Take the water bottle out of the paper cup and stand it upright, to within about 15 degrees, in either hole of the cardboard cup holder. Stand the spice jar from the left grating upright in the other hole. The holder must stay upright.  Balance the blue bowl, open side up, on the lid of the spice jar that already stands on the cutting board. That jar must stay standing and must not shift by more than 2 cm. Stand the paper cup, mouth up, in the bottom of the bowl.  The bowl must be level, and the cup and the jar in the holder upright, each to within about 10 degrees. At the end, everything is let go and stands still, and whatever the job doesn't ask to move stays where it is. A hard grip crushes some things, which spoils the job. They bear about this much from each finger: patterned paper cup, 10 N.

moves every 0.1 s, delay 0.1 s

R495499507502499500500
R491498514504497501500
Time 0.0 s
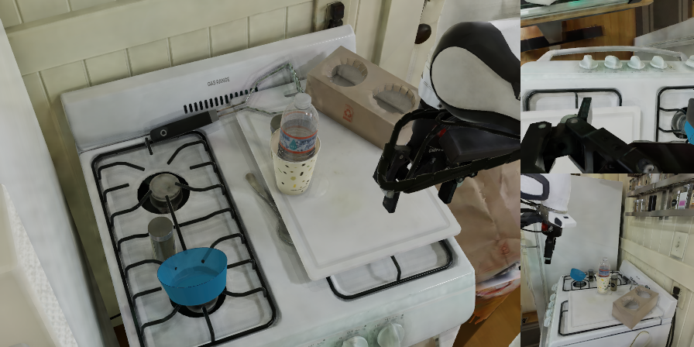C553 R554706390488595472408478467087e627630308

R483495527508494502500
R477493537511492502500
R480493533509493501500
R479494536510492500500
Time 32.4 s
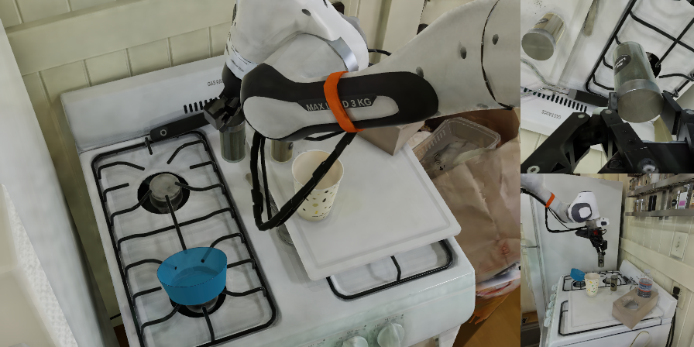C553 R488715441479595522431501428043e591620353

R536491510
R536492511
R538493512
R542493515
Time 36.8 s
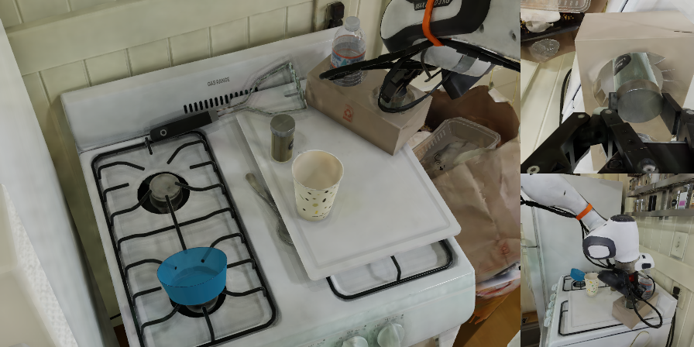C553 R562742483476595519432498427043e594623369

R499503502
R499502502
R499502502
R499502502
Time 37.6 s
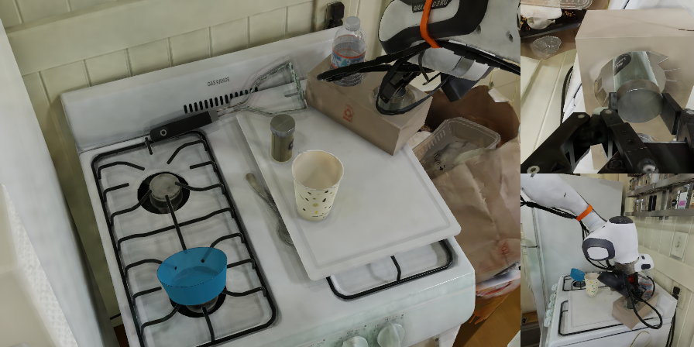C553 R562743484476595521432499426047e594623369

R500501500500500500514
R500499500500500500506
R500498500
R500497500
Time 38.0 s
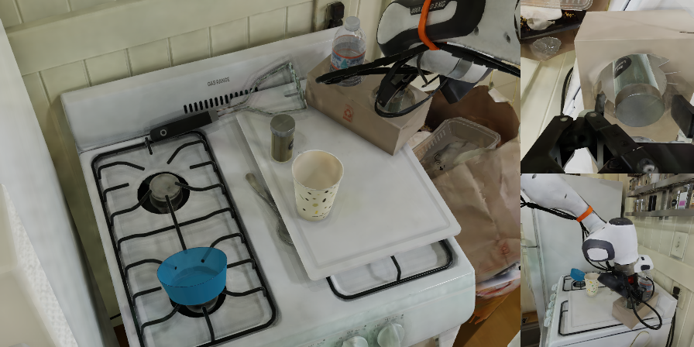C553 R562744484476595521432500426064e593623370

R501497500
R501497500
R500497500
R500497500
R499497500
R499498500
R500498500
hold
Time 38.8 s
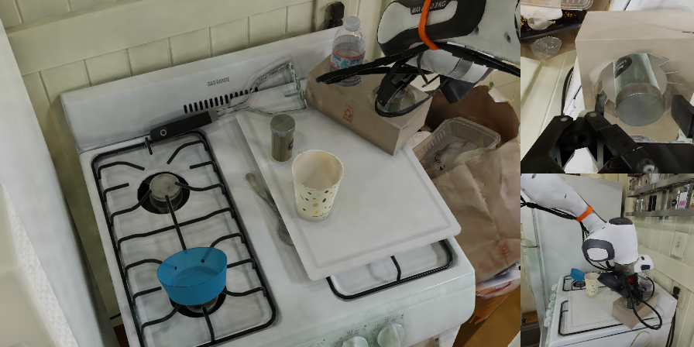C553 R562743484476595522432500426064e593623369

hold
hold
hold
hold
R502490497500500500523
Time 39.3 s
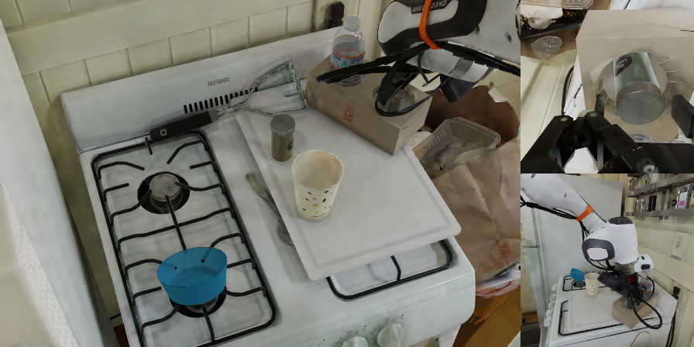C553 R562743484476595522432500427064e594623369

R503480496500500500523
R505463491499500500520
R506450487498501500511
R497450478496502500500
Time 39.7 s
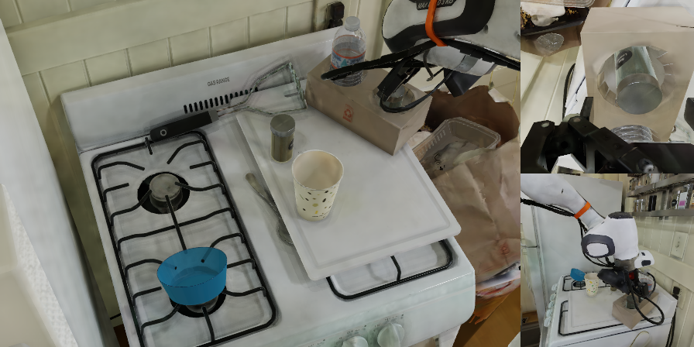C553 R563737484476595522433500426085e596622366

R488454470495504500500
R478471464494505499500
R470485462493505498500
R466497460492506498500
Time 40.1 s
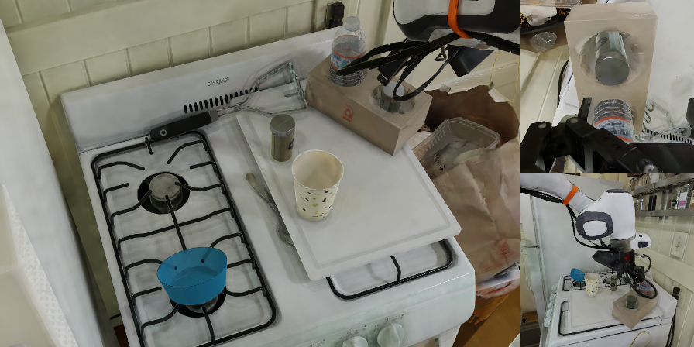C553 R559724477476595518431496428087e602619357

R476503469494505498500
R477504470494505498500
R477503469493505498500
R472502464493505498500
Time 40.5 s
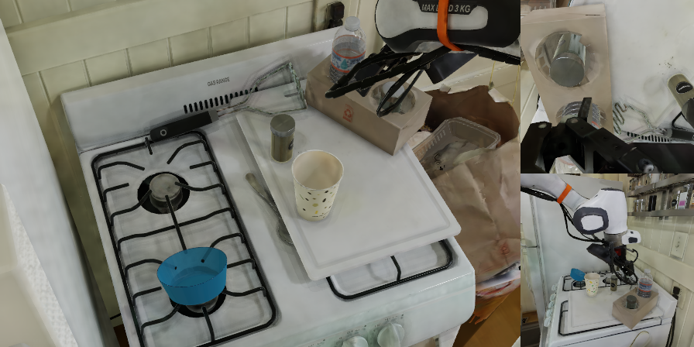C553 R549723468477596513428492431087e602619354

R477501470494505498500
R476500469494505497500
R475501467494505497500
R471501465493506497500
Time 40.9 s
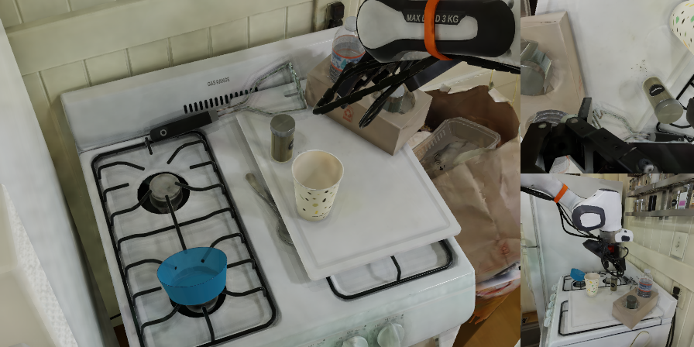C553 R540723460478597507426488434087e602618352

R477501471494505498500
R477501470494505498500
R475500469494505498500
R470500466493506498500
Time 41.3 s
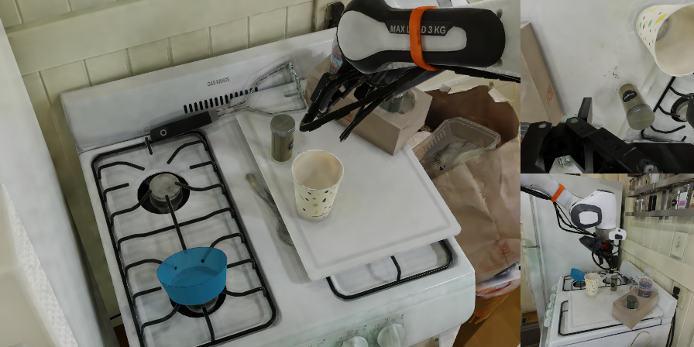C553 R532722451479598502424485437087e601618351

R475500472494505498500
R473499471494505498500
R471499471493506499500
R466498468492507499500
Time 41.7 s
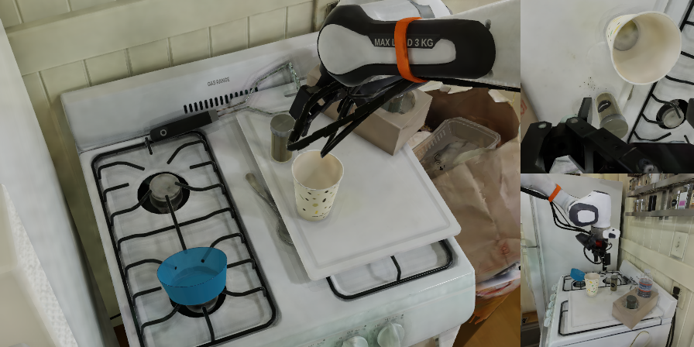C553 R524722442481598497421483441087e601618349

R471498474493506499500
R470498473493506499500
R468499472492506499500
R463500469491506499500
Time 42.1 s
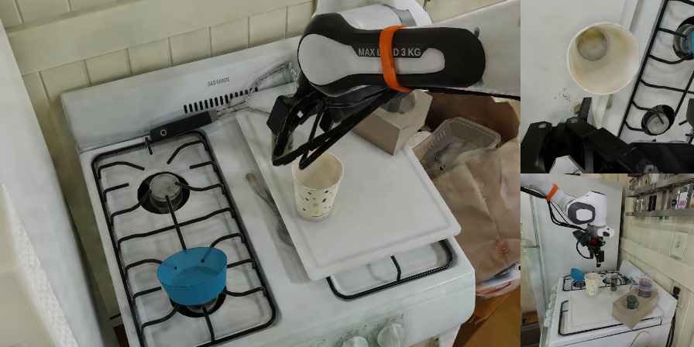C553 R516722434481598493419480445087e599618349

R469501475492506499500
R467502476492506499500
R465503475491506499500
R461503471491506499500
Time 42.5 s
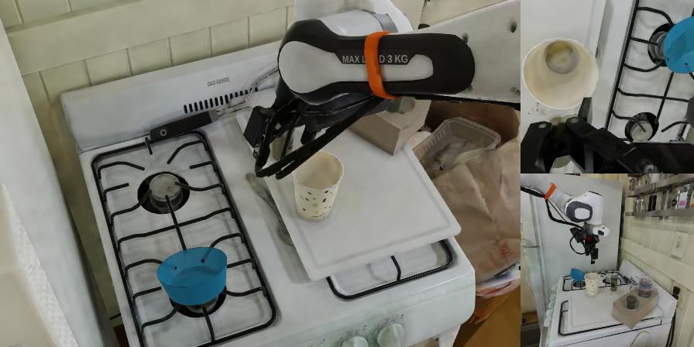C553 R508720426481597488417478449087e598618348

R467503477492506498500
R466508476492506498500
R465512475492506498500
R462516472491506498500
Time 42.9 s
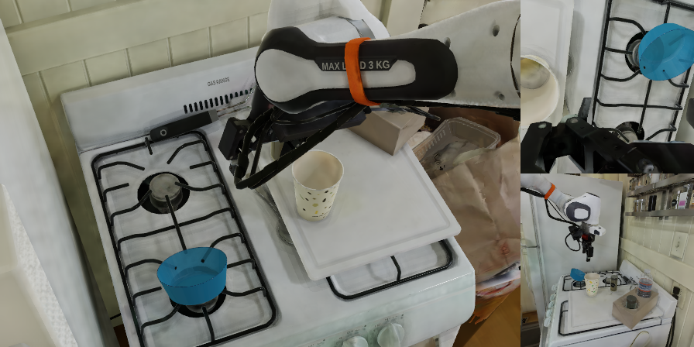C553 R498720417481597482415475454087e595619350

R469514478493505499500
R472523482494504499500
R475532485495504499500
R474538486496504499500
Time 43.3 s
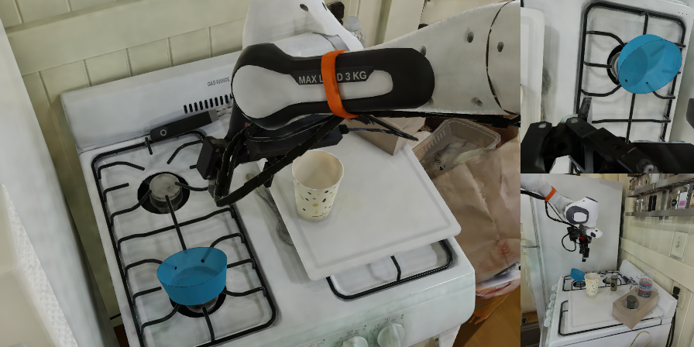C553 R491724409481596477413473458087e591619352

R477535490497504500500
R481535492498504500500
R485532495498504500500
R488530496499504500500
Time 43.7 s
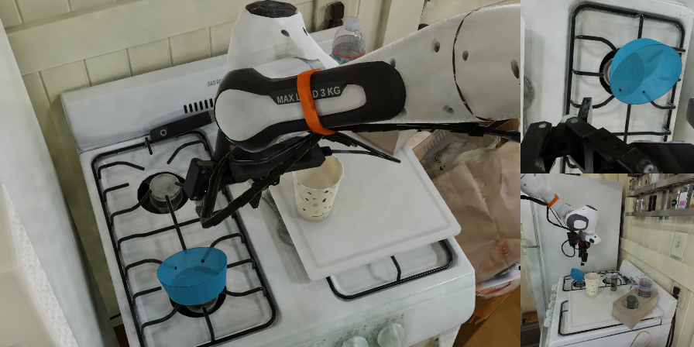C553 R486733406482595475413473459087e586621355

R490527496499503500500
R492525496499503501500
R493522496500503501500
R494519496
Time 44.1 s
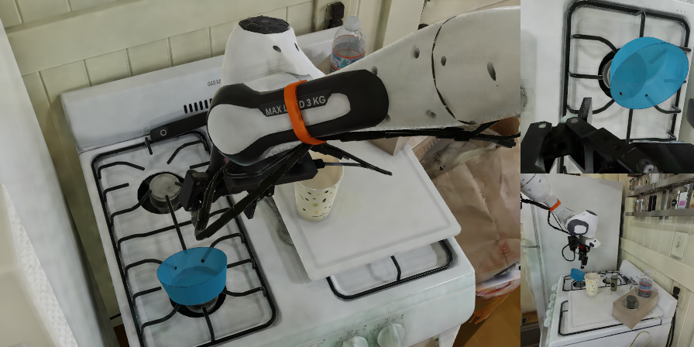C553 R485739405482595474412473460087e583622357

R494518496
R494517495
R494518496
R495516496
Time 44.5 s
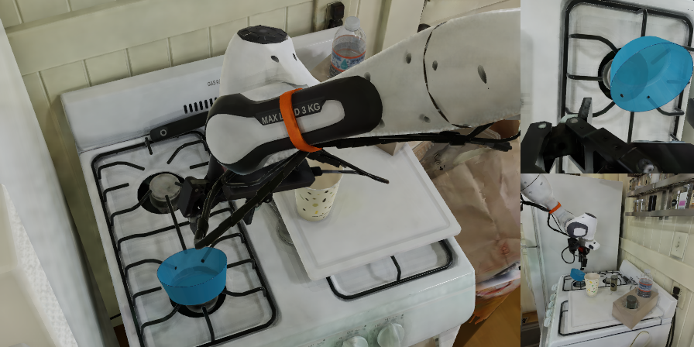C553 R484742405482595475412473460087e581622358

R496513497
R496511497
R497509498
R497508498
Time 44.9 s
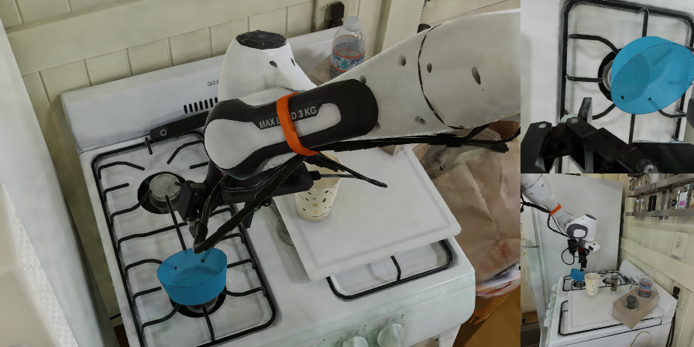C553 R483744404482595475412473461087e580623358

R498507498
R499505499
R499503500
hold
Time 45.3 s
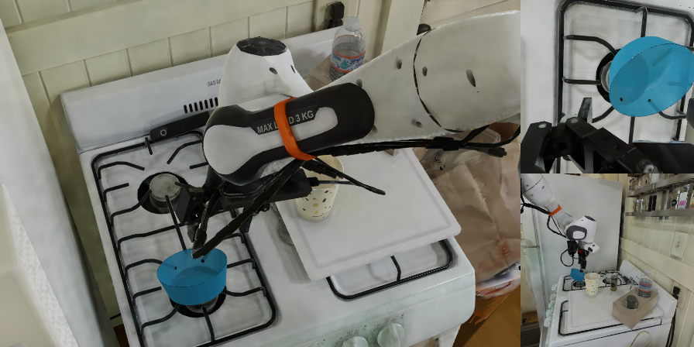C553 R483746404481595475412472462087e580623358

hold
hold
hold
hold
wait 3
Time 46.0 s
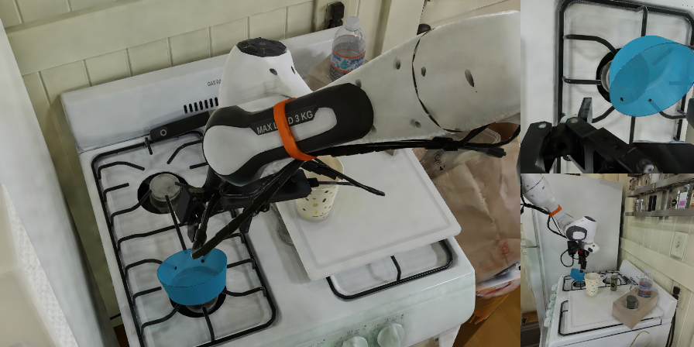C553 R483746404481595475412472462087e580623359

hold
R503507502500500500463
R506516504500500500463
R508529504500500500466
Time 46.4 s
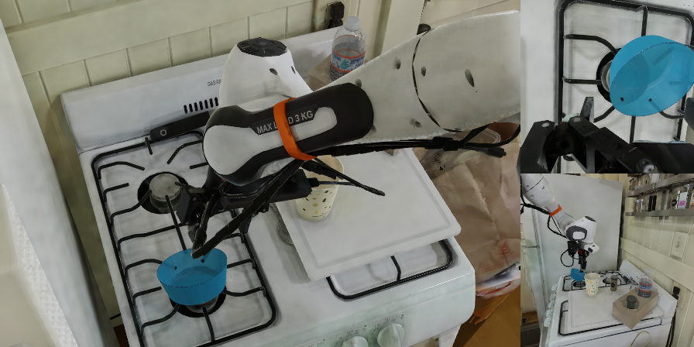C553 R483746404481595475412472462079e579623359

R509540503501500501476
R505543500501499500484
R501541496500499500493
R498531495
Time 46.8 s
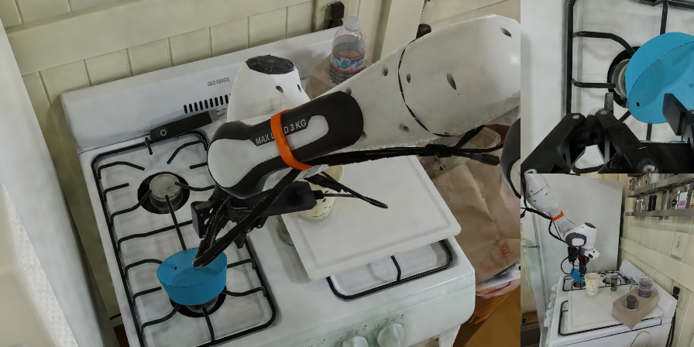C553 R485754405480595476412472462050e577624361

R496522496
R497513498
R498506499
R498503500
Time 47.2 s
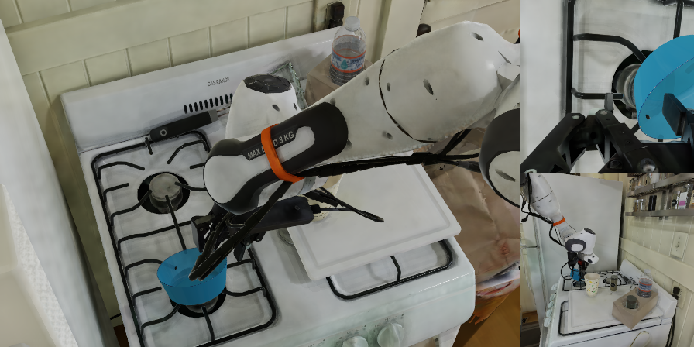C553 R485762404480595475412472462050e573627364

R498501500
hold
hold
R499501500501500500460
R499501500501500500460
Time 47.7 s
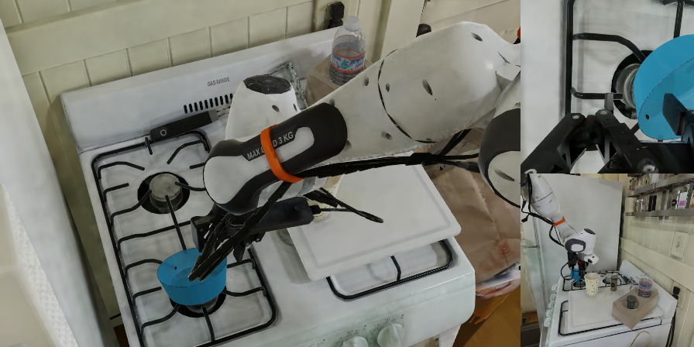C553 R484763404480595475412472462050e573627364

R499502499500500500460
R500502499500500500463
R500501499500500500472
R500501499500500500480
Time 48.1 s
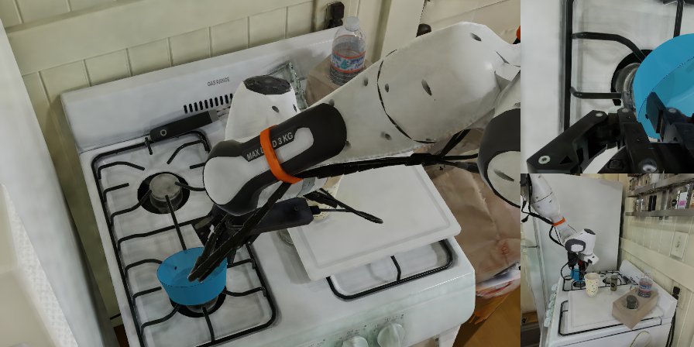C553 R484763404480595475412472462015e573627364

R500500500500500500489
hold
hold
hold
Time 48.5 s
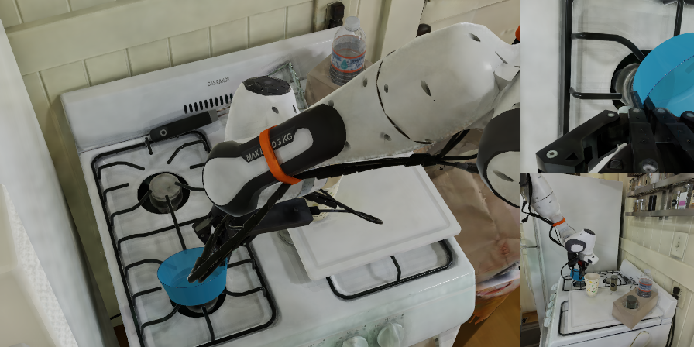C553 R484763404480595475412472462004e573627364

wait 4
R501491500
R501483500
R500466500504500501497
R501451500507500502497
R503437500511500503497
R508430499514500503497
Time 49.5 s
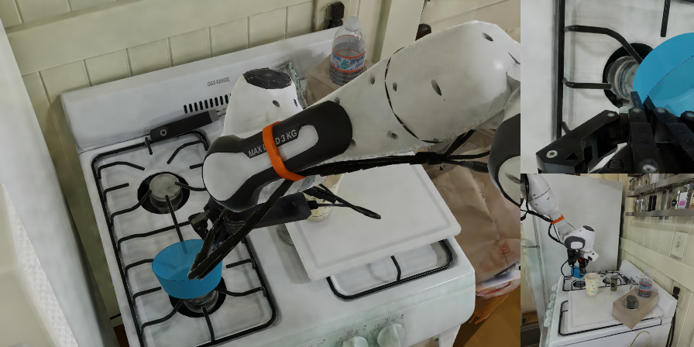C553 R482756405477595479413470460004e576625361

R516429505517501504497
R521431512519501505497
R528438526520502505497
R532444536521502505497
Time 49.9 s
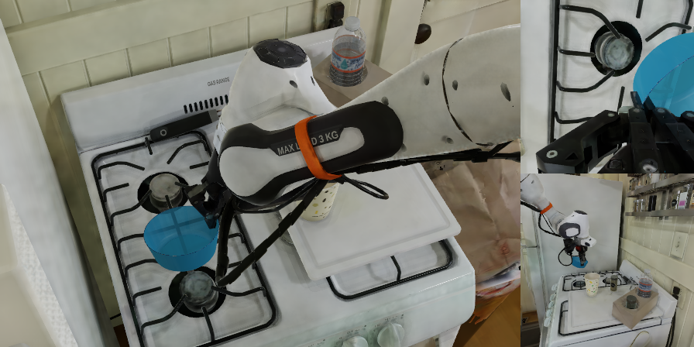C553 R481736408471595493416471455004e587620352

R535450545521503505497
R536454550521503505497
R529469535515502503497
R521482519509501501497
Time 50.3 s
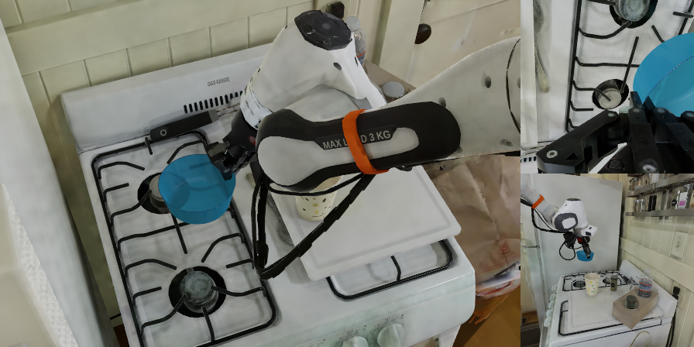C553 R488721421464593512417474451004e597618345

R513492506505500500497
R509497503504500499497
R508498503503500499497
R508498502503500498497
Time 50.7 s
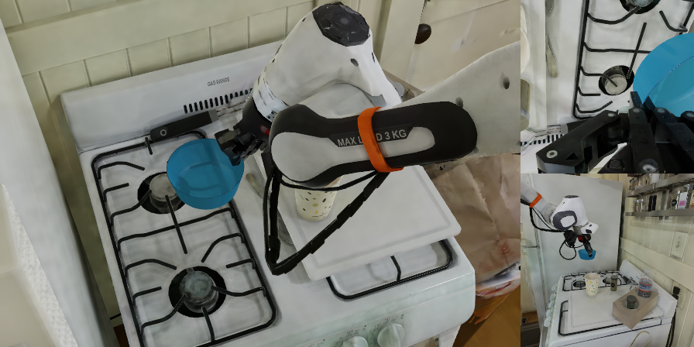C553 R490719424463591516417475451004e600618343

R508497502
R506497501
R503498499
hold
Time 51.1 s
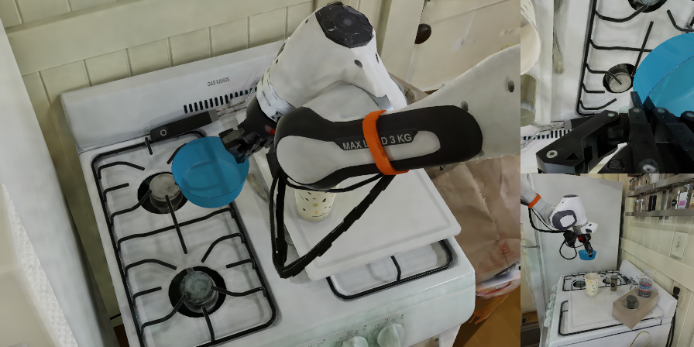C553 R492718424464591518417477449004e601618342

hold
hold
hold
hold
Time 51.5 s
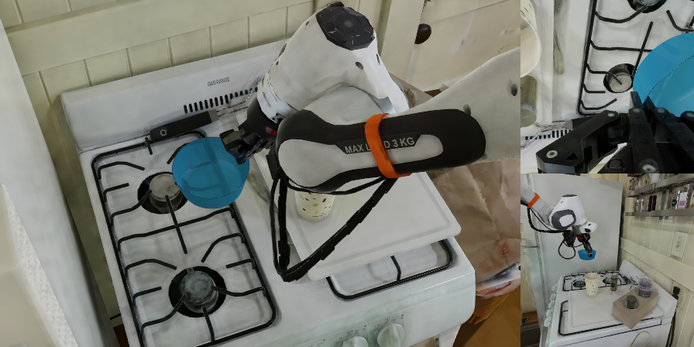C553 R492718424464591519416477450004e602618342

hold
R505501508499501500497
R510502515499503500497
R518503526499505500497
R523504534499507501497
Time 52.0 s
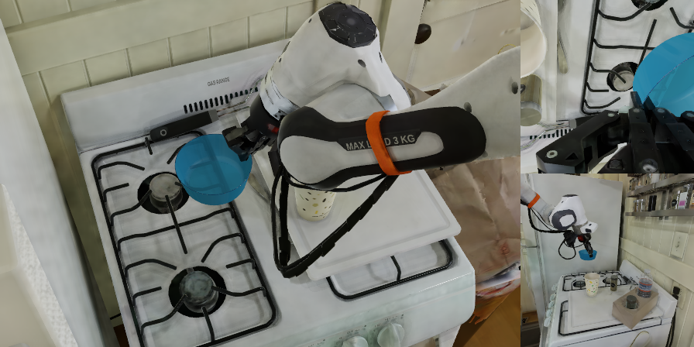C553 R494718426464591519415477452004e602618342

R521504532499506501497
R522505534499506501497
R521506535500506501497
R523507539500506501497
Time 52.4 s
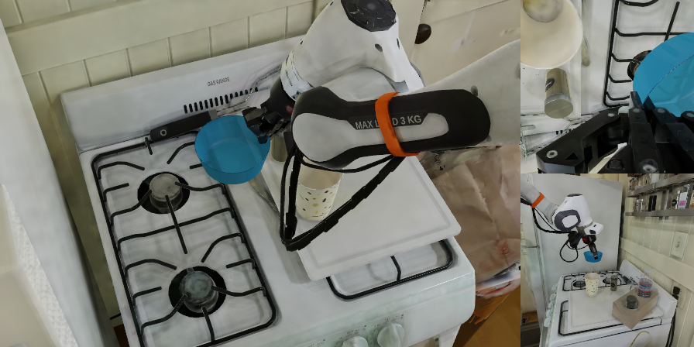C553 R501718434466591521412476459004e602618342

R516506533500504501497
R516506535500504501497
R516505538500505501497
R518504543500506501497
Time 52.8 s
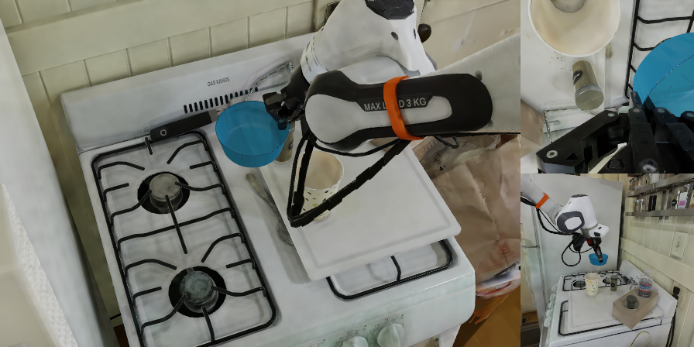C553 R509719443467592523409476466004e602618344

R513503538500504501497
R513503539500504501497
R514504541500505501497
R516504543500506502497
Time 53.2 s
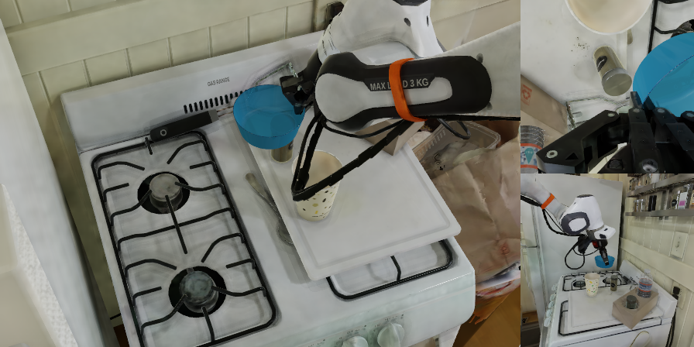C553 R517720454469592526407476474004e601618347

R516511543500506502497
R513516539500505502497
R506515530500503501497
R499519521
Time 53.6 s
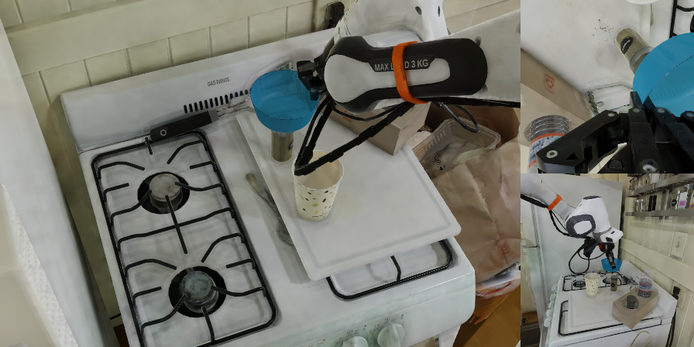C553 R524722463471591528405475481004e599618351

R494519515
R492520511
R492518509
R493516508
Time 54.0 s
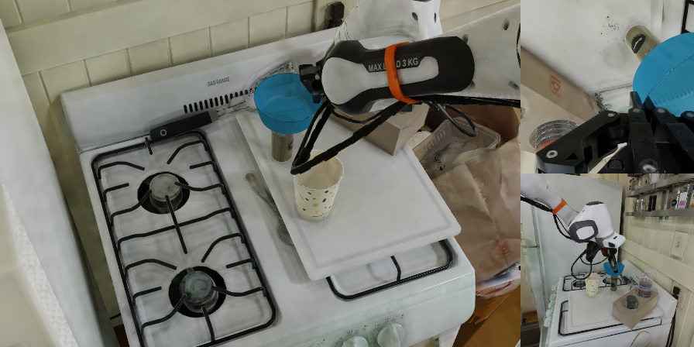C553 R525727466472592528405476483003e596619355

R493512507
R492508506
R492505505
R492503505
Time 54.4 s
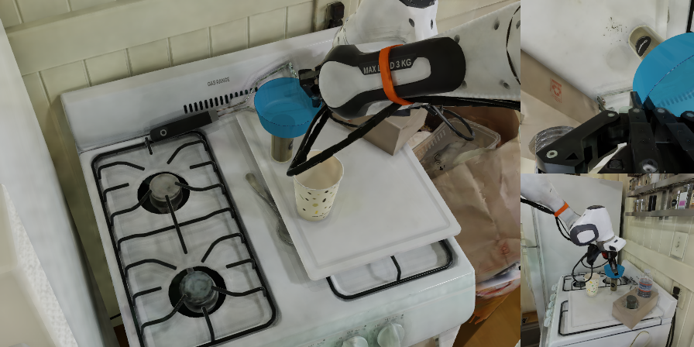C553 R525730466472592528404476483003e595620357

R492502504
R492505504
R494508504
R496508504
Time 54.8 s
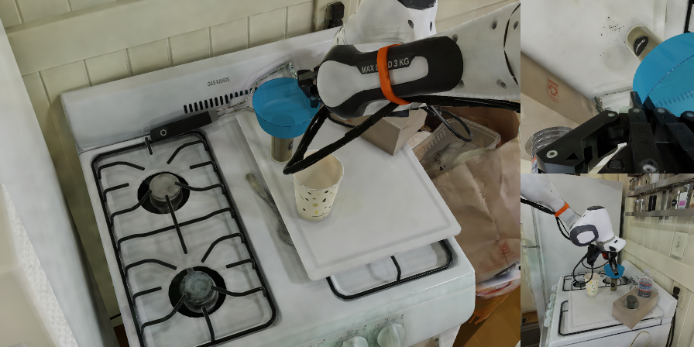C553 R524731466471591528405475482003e594620357

R497507504
R498507504
R498505504
R498505503
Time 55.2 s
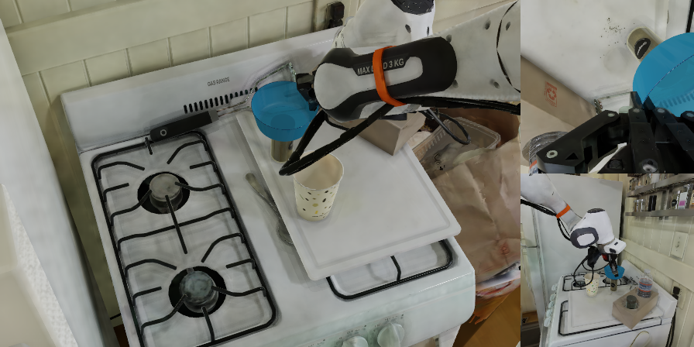C553 R524733467470591528405475482003e593620358

R498503503
R497502503
R498501503
R498501502
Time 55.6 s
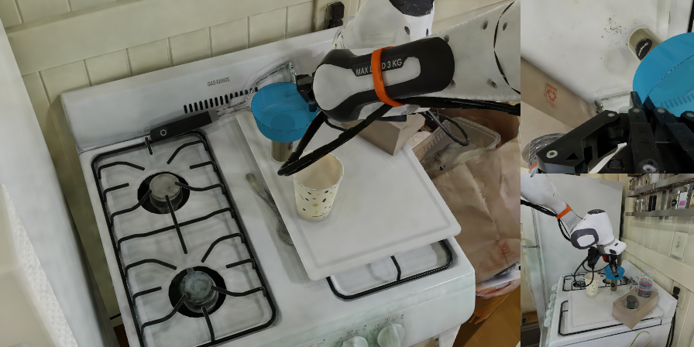C553 R524734467470591528405475482003e593620359

R498501502500500501535
R498501502500500501535
R498501502500500500532
R499501502500500500523
